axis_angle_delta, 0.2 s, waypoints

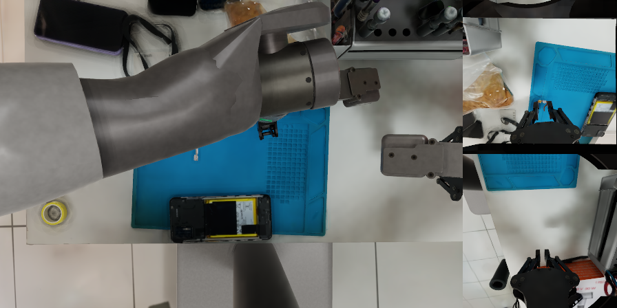R 290 -215 108, 1 5 -100, 100 -5 1, 10. L 368 21 46, 0 0 -100, -99 -16 0, 20. Camera 306 60 618, -1 1 -100, -1 -100 -1

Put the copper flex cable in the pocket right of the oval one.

right position: 0.1 -0.1 0.0; rotation: 0.05 0.71 0.71 0.4; gripper: 1.0
left position: 0.2 -2.3 -0.7; rotation: -0.18 -0.23 0.96 0.8; gripper: 1.7
